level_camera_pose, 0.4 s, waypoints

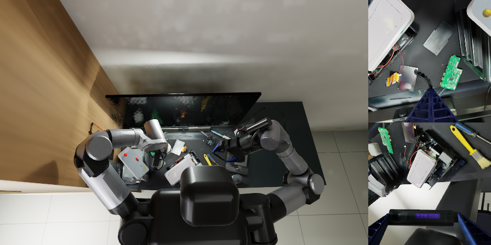R 186 935 189, -56 82 -9, 78 49 -40, 93. L -129 1044 235, -4 100 -8, -99 -3 15, 3. Camera 1253, 0 93 37, 100 0 0
R546734297444582491578549460093 L468761309496600492401497515003

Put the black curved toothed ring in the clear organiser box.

R546734297444582491578549460052 L446759299494599488405491471000
